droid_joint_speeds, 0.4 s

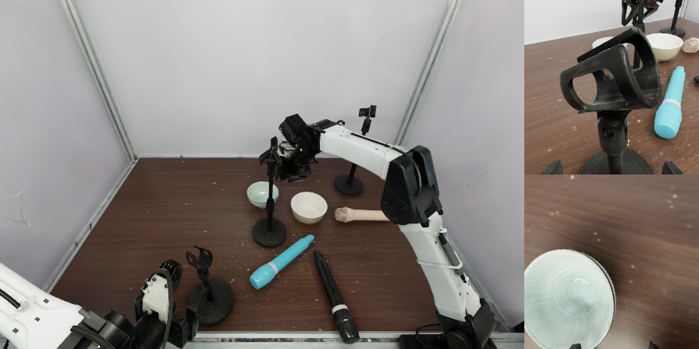R joints 35 136 128 -57 -3 24, 458 -68 117, 33 29 -90, 25 -94 -22, 42. L joints -112 78 39 -46 -74 -82, 75 150 154, 88 -38 -28, -40 -92 -3, 65. Camera -172 6 645, 78 0 -63, 0 -100 0

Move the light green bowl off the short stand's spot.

[0.02, 0.23, 0.04, 0.19, 0.01, 0.02, 0.54, 0.24, -0.12, -0.21, 0.79, 0.08, 0.73, 0.29]
